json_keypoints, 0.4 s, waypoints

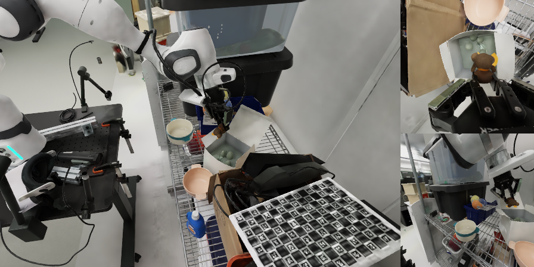R 777 -102 209, 27 -29 -92, -45 80 -38, 28. Camera 613 -675 776, 9 69 -72, 99 -13 0
{"arm": {"points": [745.4, -67.3, 319.8, 788.4, -121.2, 218.7, 766.4, -82.4, 200.2]}}

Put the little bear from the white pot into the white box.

{"arm": {"points": [776.2, -81.7, 310.8, 818.1, -124.1, 206.2, 807.7, -108.9, 197.8]}}
